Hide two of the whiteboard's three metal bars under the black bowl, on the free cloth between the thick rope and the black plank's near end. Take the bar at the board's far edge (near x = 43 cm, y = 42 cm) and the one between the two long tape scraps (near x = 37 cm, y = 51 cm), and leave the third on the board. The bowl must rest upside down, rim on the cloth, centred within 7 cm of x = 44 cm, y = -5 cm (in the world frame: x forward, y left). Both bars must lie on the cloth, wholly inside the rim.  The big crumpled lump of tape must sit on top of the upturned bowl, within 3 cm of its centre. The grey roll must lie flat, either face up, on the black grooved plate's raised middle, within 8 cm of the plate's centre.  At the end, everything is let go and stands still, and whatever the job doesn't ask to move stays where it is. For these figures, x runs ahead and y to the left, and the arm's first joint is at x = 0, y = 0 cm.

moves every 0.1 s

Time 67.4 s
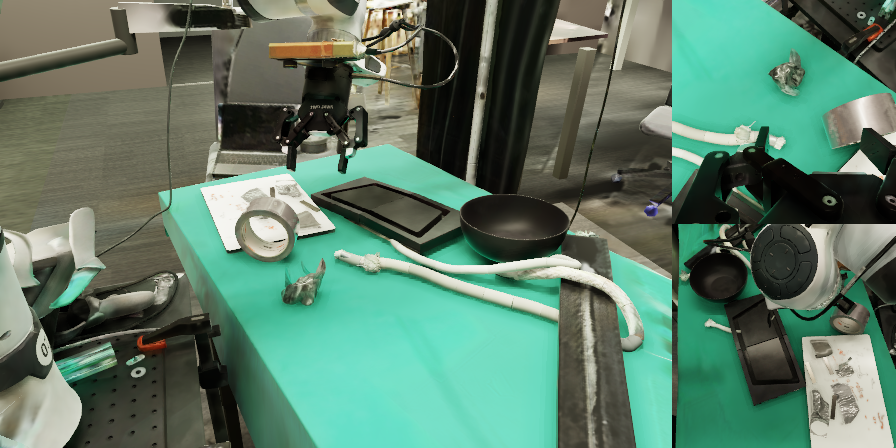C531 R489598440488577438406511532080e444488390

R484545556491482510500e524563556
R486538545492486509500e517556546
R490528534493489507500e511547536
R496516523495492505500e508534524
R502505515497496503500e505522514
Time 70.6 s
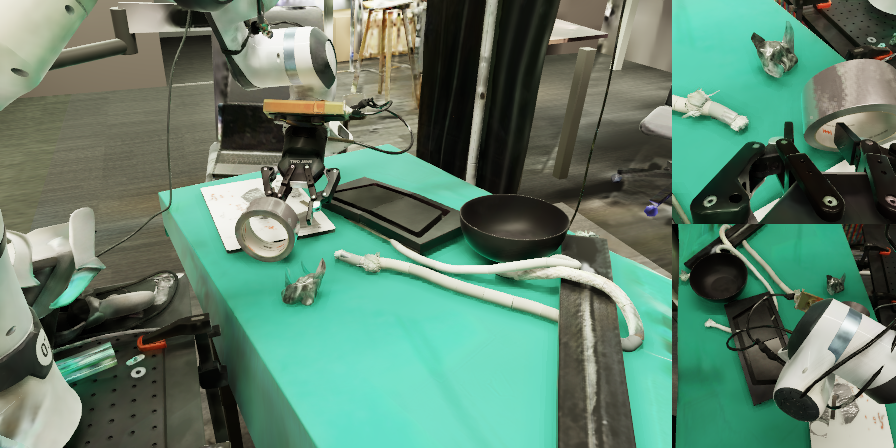C531 R481618441492557418401502511040e451511407

R498505486497500499500
R498504488
R498504487497500499500
R498504487497500499500
R498503489
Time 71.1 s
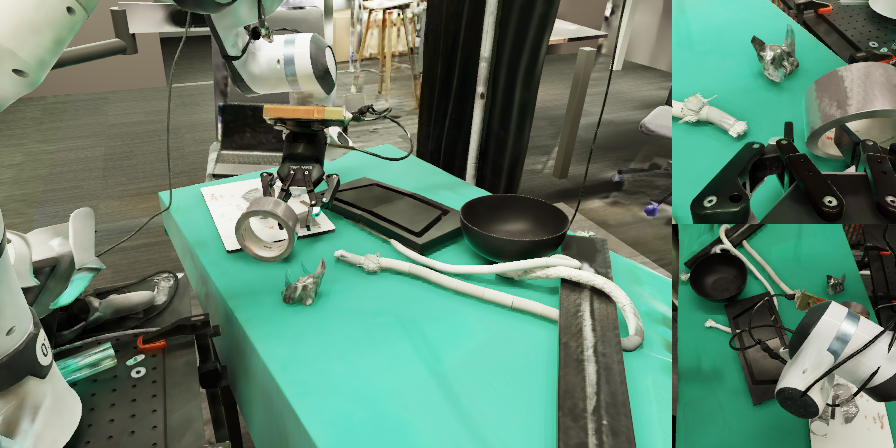C531 R481619439492554416401502511040e452511407

R498503491
R499502493
R499501494
R499500494
R498500495
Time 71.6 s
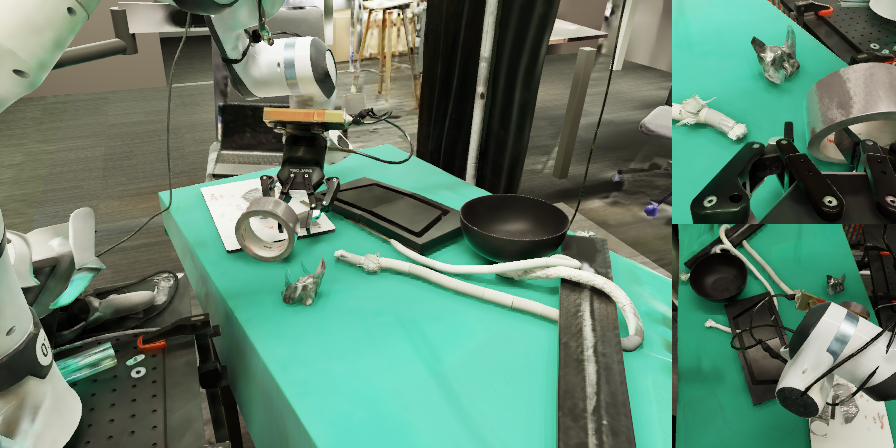C531 R481620437492553416401502510040e452512407

R498500496
R499499498
hold
hold
hold
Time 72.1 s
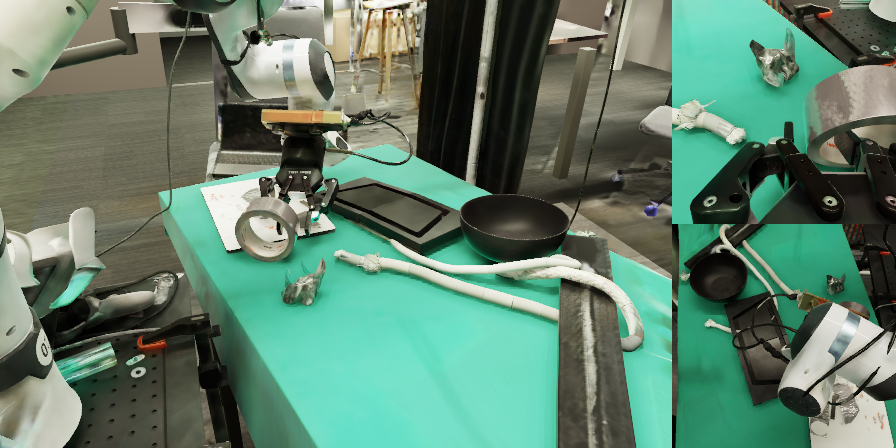C531 R481620436493552415401503511040e451511407

hold
hold
hold
hold
hold
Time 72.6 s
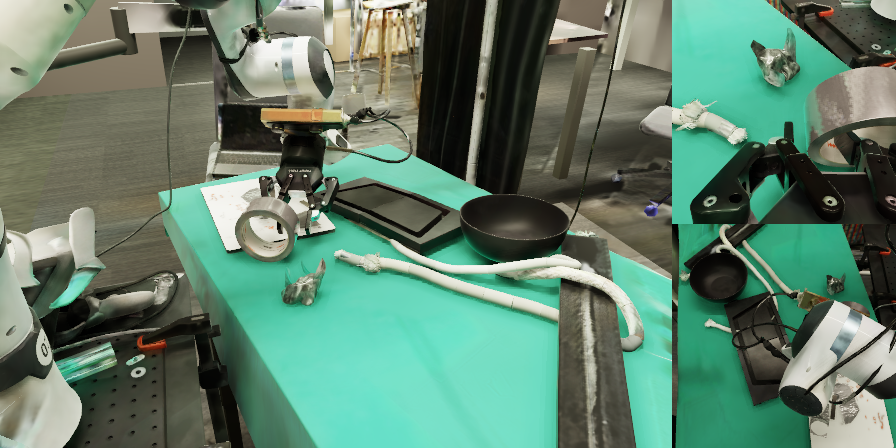C531 R481619436493553416401504510040e451510407

hold
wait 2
R499500500500500501460
R499500500500500501460
R499500500500500501462
R499501500500500501472
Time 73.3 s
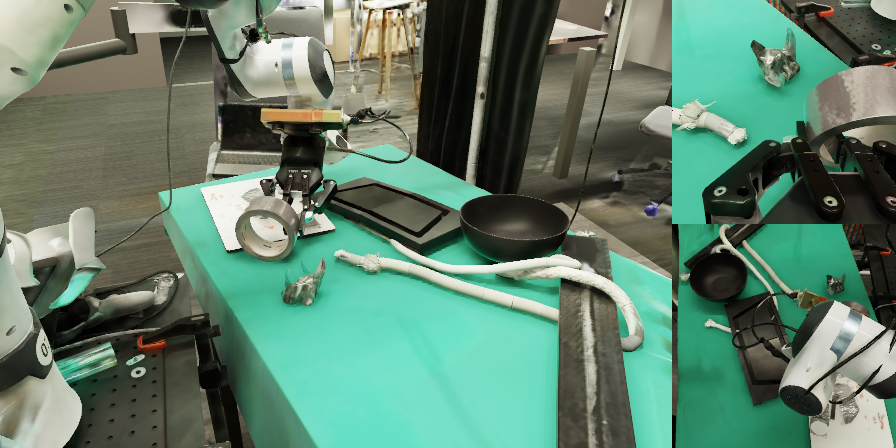C531 R481620436493553416401504510017e451510407

R499500500500500501481
R499500500500500501484
R499500500500500501484
R499500501500500501484
R500489501
R500478501
R505465505504500501490
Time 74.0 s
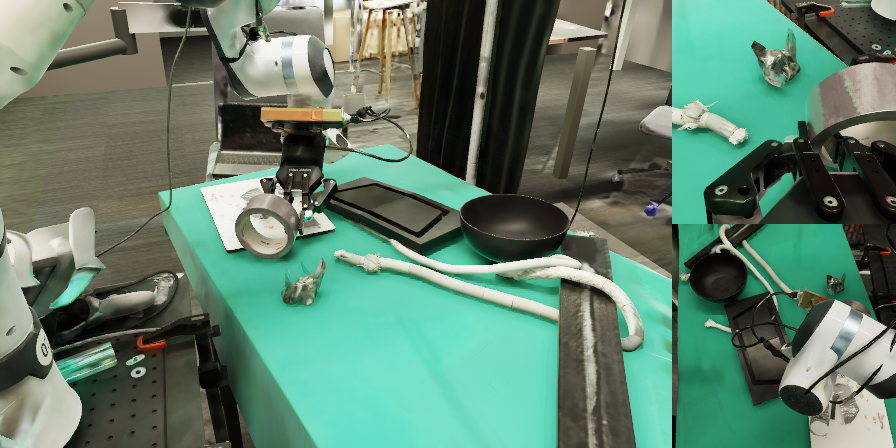C531 R481618437494554416401504510016e451509406

R510455508509499501490
R517456512516498501490
R521461514522497502490
R524471514525496502490
R525478513526496502490
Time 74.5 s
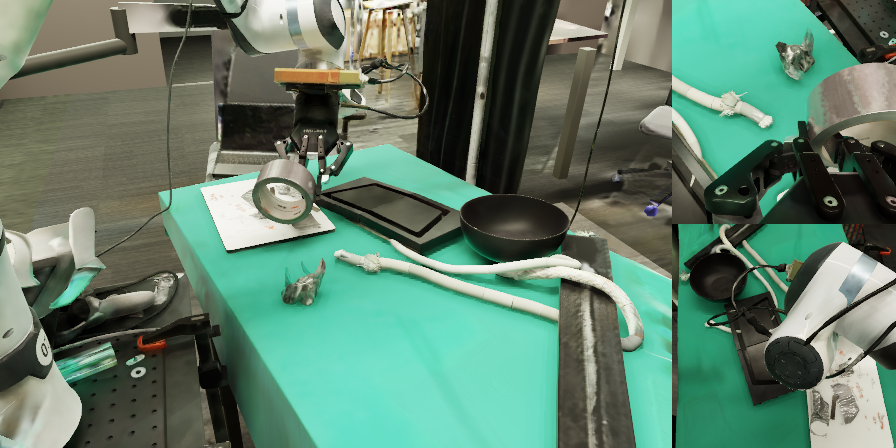C531 R489606444496571430400501508016e449498398

R525485514526495502490
R525488515526495502490
R525491516527495502490
R525491517527495501490
R526492517527495501490
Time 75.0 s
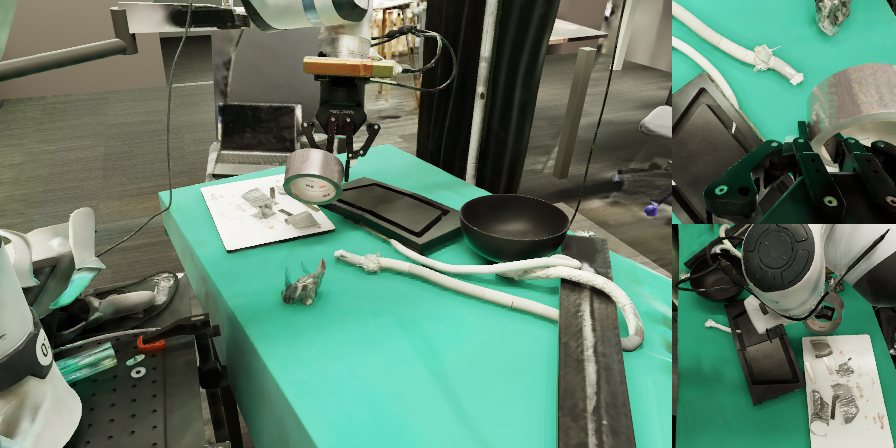C531 R501603452497591459400498503016e448489387

R526493518526494501490
R526494519526494501490
R526495520526494501490
R526497520527494501490
R527497520527494501490
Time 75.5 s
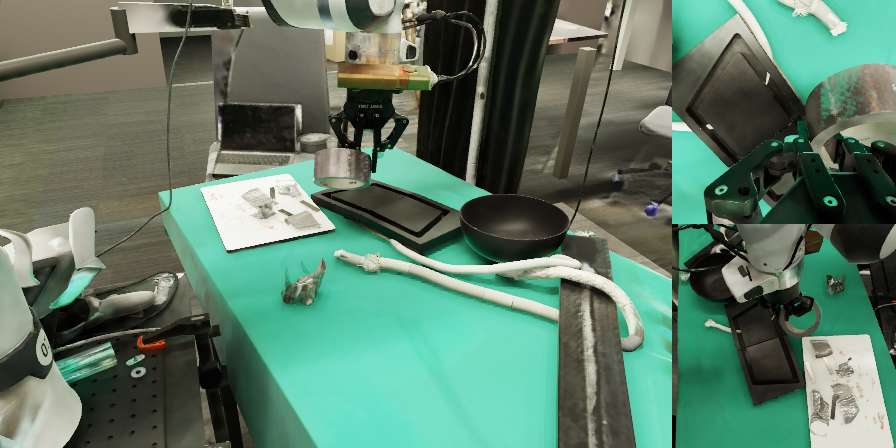C531 R513602460498600492400498496016e450485378

R528499520527494501490
R528499520527494501490
R528502522527494501490
R529505524527494501490
R528509525526494501490
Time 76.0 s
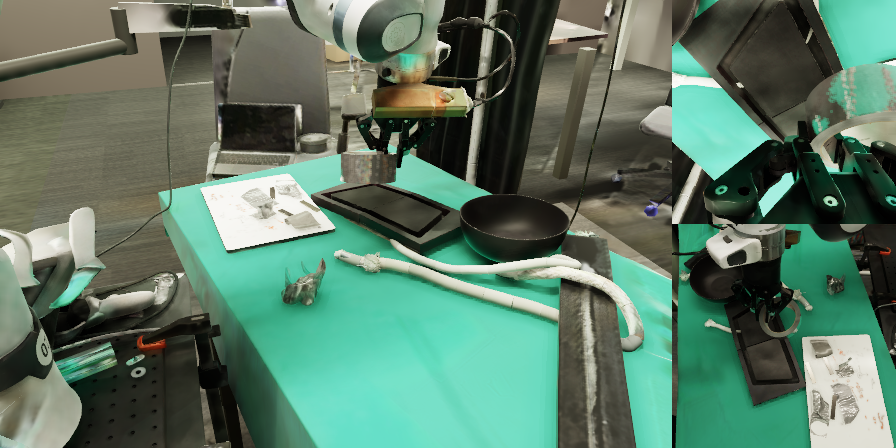C531 R524602466497597525401499490016e455487371

R527511525526495501490
R524511523523495501490
R521510521520496501490
R519511520515497501490
R518511520511498501490
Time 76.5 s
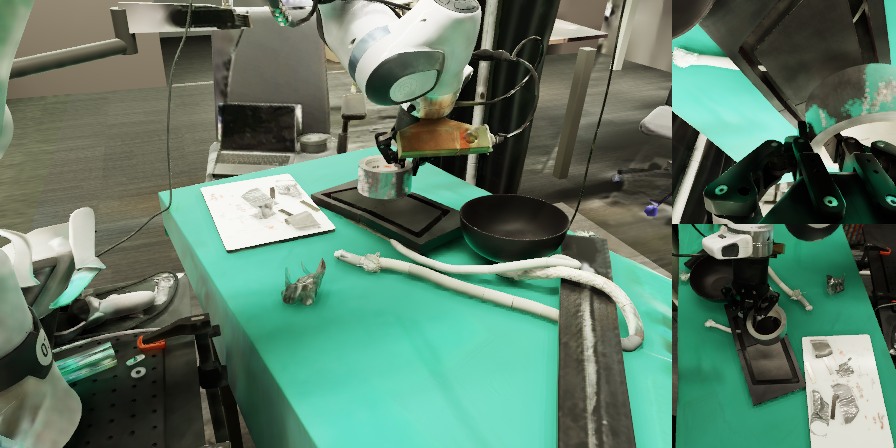C531 R531608470495589545401501486016e465493365

R516511519508498500490
R513511518506498500490
R510507515505499500490
R509506513504499500490
R508506512503499500490
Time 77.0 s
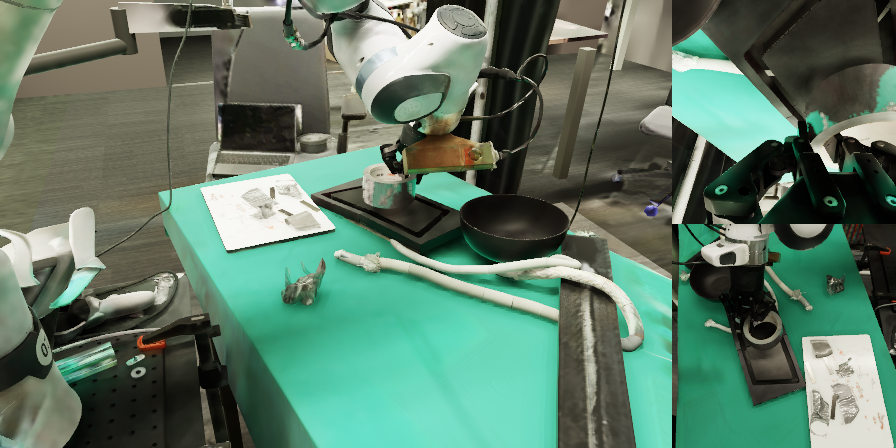C531 R533613471494587548401501486016e469498365

R508505511503499499490
R508506511503499499490
R508507510
R508505509
R508505509
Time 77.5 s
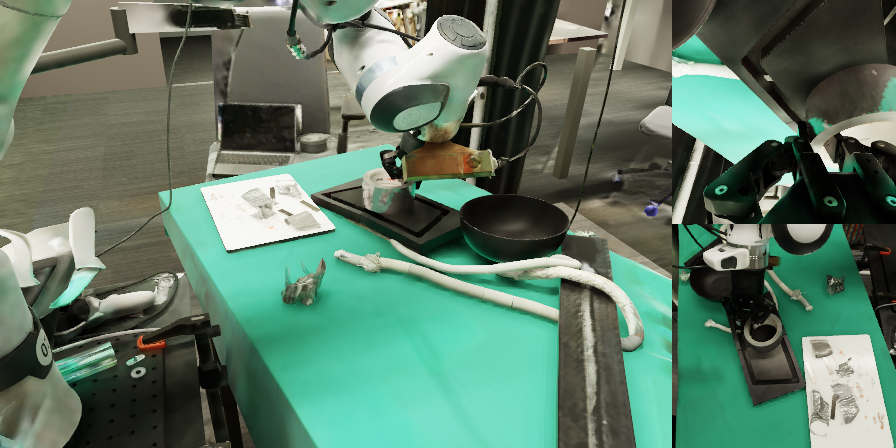C531 R532616472493587549401500486016e470500365

R509505509
R509503508
R509502508
R509502508
R508502508
R508502508
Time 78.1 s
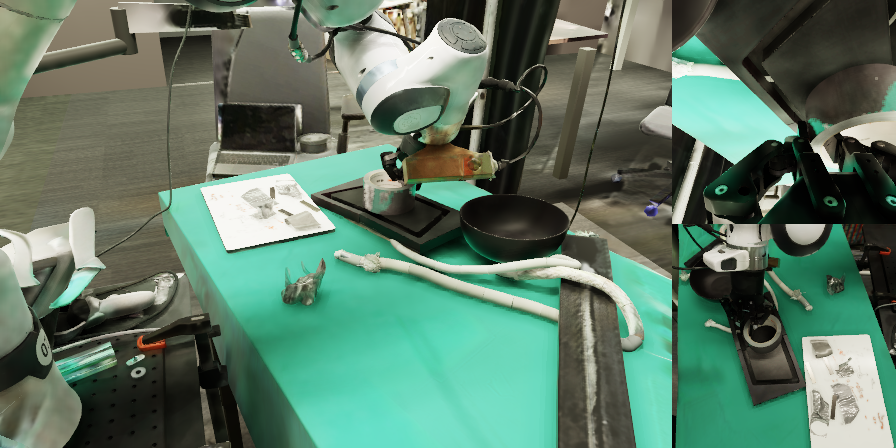C531 R533616472494587550401501486016e471501365

R507502507
R505502505
R503502503
R502502500
R500502499
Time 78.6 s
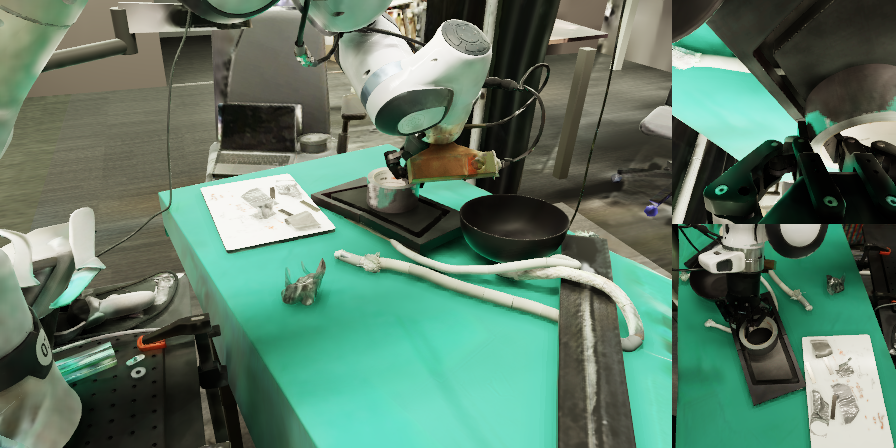C531 R535616475494586551401502485016e472502366

R500502498
R499502498
R499502498
R499502498
R499502498
R499502498
R499502498
R499502498
R500502497499500500524
R500502497499500500524
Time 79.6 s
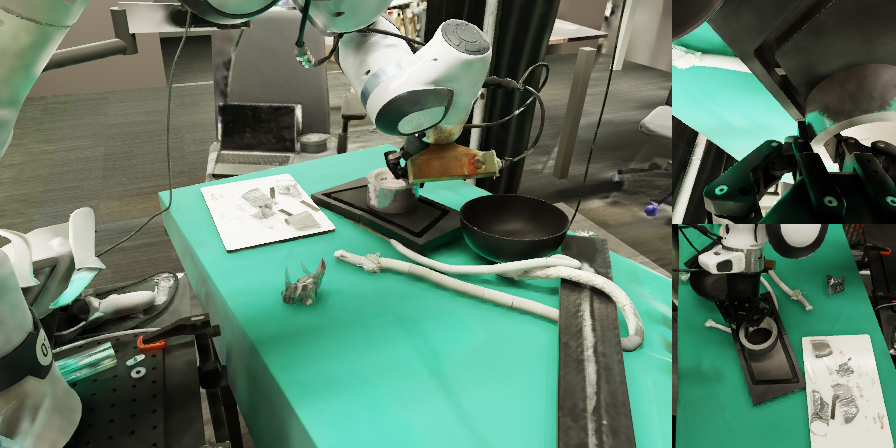C531 R535617474494586551401502485020e472503366

R500502497499500500524
R499499500500500501516
R499484498501500500507
R500473494
R494462491500499500500
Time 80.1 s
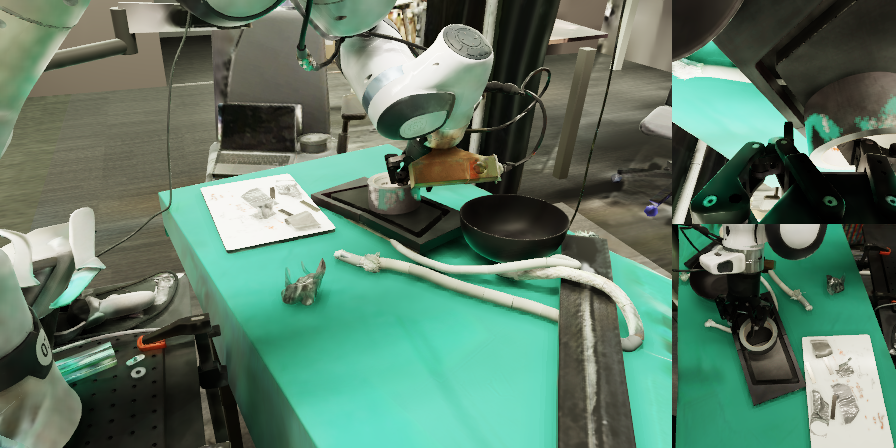C531 R536617473494586550401502485040e472502366

R488455487499499500500
R472459490494496499500
R458467493491494499500
R448477498487492498492
R444484501484491497492
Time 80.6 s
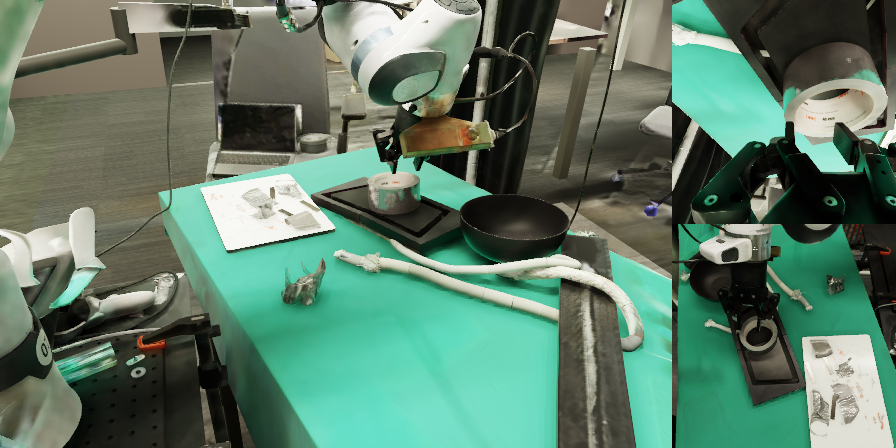C531 R528607473493589544403503477035e465494366

R445489502482491495489
R448492501481490494495
R451493499481490494491
R453494499481490494495
R457494498482491494495
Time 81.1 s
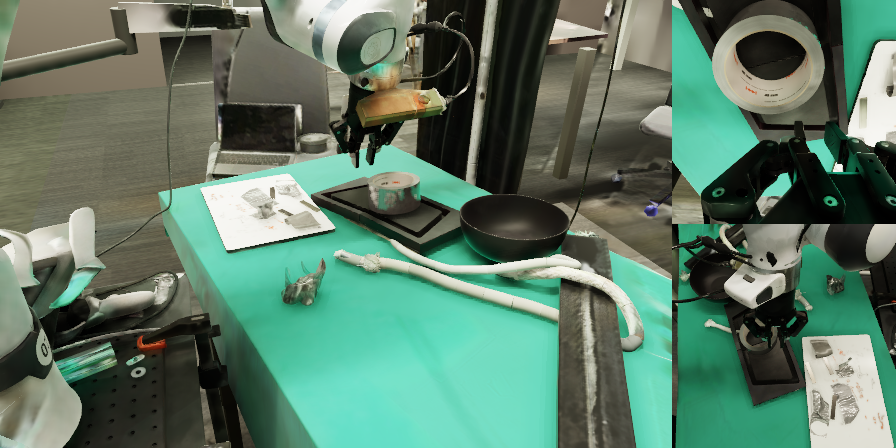C531 R509607478494597523408503462022e456489375

R459495499483492494500
R464495499484493495500
R468495499486494495500
R473495500488495496500
R477494501490496496500
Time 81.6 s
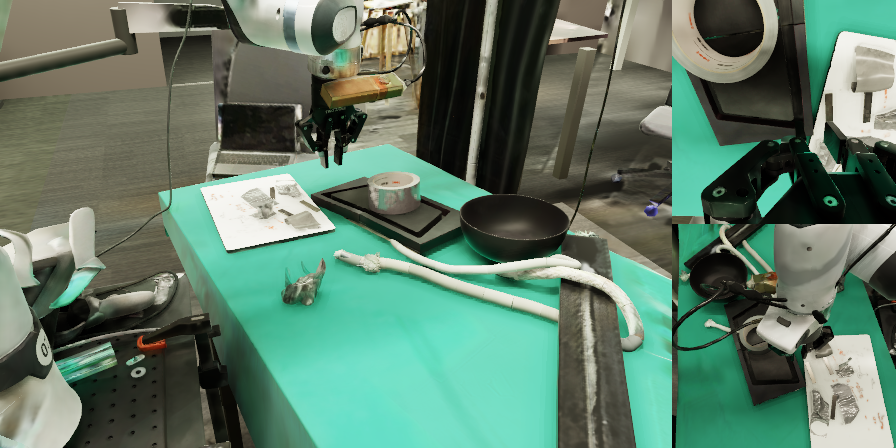C531 R495608480498600506413501451021e450487381

R480494501491497497500
R483494501492497497500
R489493500494499498500
R490493500495499499500
R491493500496500499500
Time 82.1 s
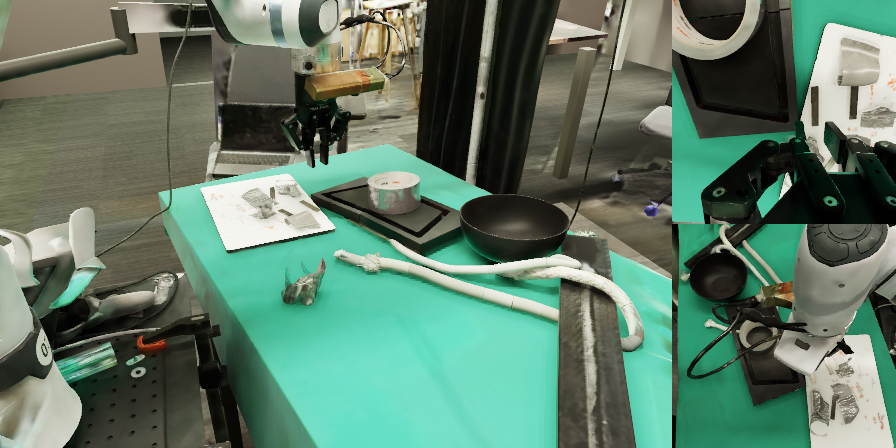C531 R489609481501600499415500447021e448487384

R493494500496500499500
R492494500496500499500
R491495501496500499500
R492495501497500499500
R492495502
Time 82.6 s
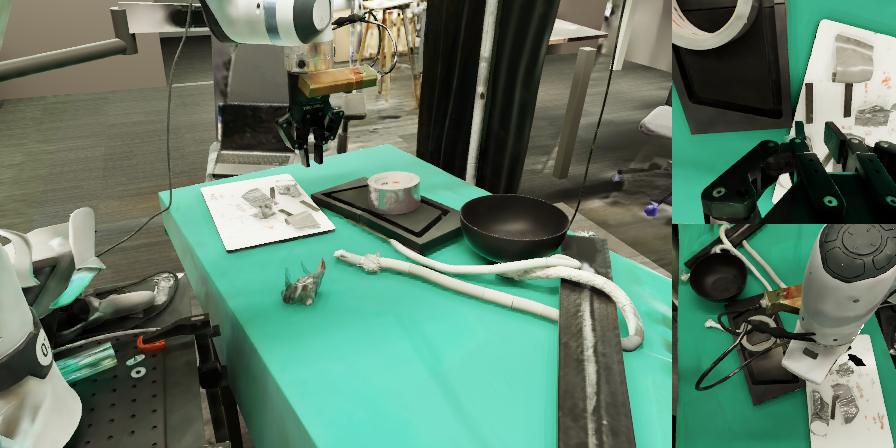C531 R487609481502600496416500445021e447487385

R491495502497501499500
R493495500
R495495500
R498495499
R499495499
